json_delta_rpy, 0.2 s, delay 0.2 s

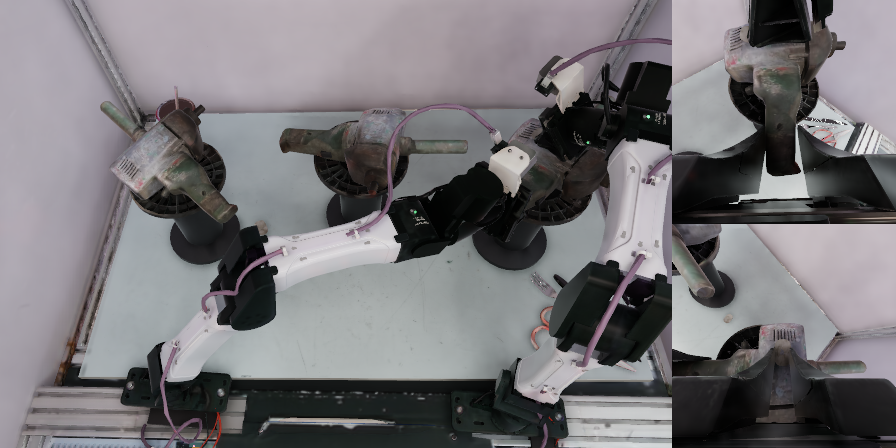R 415 -338 305, 67 50 -55, 71 -65 28, 24. L 301 -281 247, 63 -71 -31, -71 -69 13, 47. Camera -192 -49 967, 52 8 -85, 8 -100 -4

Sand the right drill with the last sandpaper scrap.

{"right": {"position": {"x": -1.0, "y": 0.9, "z": 3.0}, "rotation": {"roll": 0.0, "pitch": -0.1, "yaw": 0.0}, "grip": 0.00}, "left": {"grip": 0.01}}
